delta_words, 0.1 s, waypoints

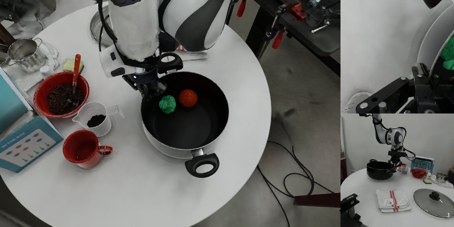R -67 586 353, 0 100 0, 91 0 -40, 4. Camera 661, 0 89 45, 100 0 0

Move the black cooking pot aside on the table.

R right 3 up 11 away 1 tipaway 0 close 4
